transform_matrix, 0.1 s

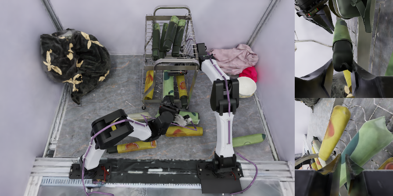R 512 -103 119, 22 87 -44, 37 -49 -79, 7. L 338 -76 111, 89 -41 -19, -19 4 -98, 29. Camera -158 12 962, 51 2 -86, 0 -100 -2
right matrix: 0.902 0.370 0.221 0.512 -0.010 -0.493 0.870 -0.103 0.431 -0.787 -0.441 0.119; gripper: 0.007
left matrix: -0.406 -0.186 0.895 0.338 -0.913 0.040 -0.406 -0.076 0.040 -0.982 -0.186 0.111; gripper: 0.029

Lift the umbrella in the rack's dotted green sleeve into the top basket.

right matrix: 0.926 0.310 0.215 0.508 -0.012 -0.545 0.838 -0.107 0.377 -0.779 -0.501 0.089; gripper: 0.008
left matrix: -0.408 -0.183 0.894 0.336 -0.912 0.041 -0.408 -0.076 0.038 -0.982 -0.184 0.110; gripper: 0.000
